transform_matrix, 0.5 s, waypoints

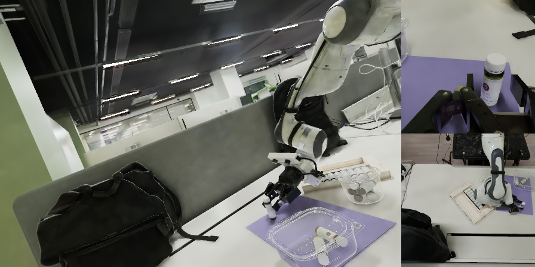R 633 129 47, 6 94 -34, 100 -6 0, 46. Camera 41 584 413, 89 -45 -5, -44 -82 -36
matrix: 0.019 0.998 0.059 0.633 0.341 -0.062 0.938 0.129 0.940 0.002 -0.341 0.047; gripper: 0.046

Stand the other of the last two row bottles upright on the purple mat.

matrix: 0.014 0.998 0.055 0.628 0.363 -0.056 0.930 0.083 0.932 0.007 -0.363 0.065
